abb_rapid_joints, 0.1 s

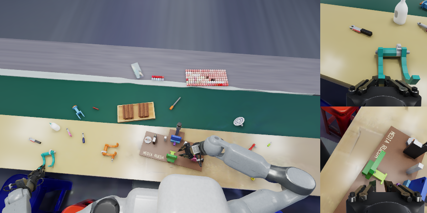R joints 23 23 -74 125 24 -25 -47, 320 -77 105, 1 47 -88, 92 34 20, 21. L joints 144 -26 -71 -65 -81 -3 27, 187 807 12, 68 22 -70, 31 -95 0, 12. Camera 69 37 1256, 44 2 -90, 8 -100 1
T_ROB_R: MoveAbsJ [22.6,23.0,-73.9,125.0,23.7,-24.9,-47.3], vmax, fine, tool0;
T_ROB_R: g_MoveTo 21.2;
T_ROB_L: MoveAbsJ [143.8,-26.4,-71.2,-65.5,-80.6,-3.0,26.8], vmax, fine, tool0;
T_ROB_L: g_MoveTo 12.1;

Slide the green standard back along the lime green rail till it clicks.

T_ROB_R: MoveAbsJ [20.3,17.1,-73.1,126.6,30.1,-24.8,-42.9], vmax, fine, tool0;
T_ROB_R: g_MoveTo 20.5;
T_ROB_L: g_MoveTo 0.0;
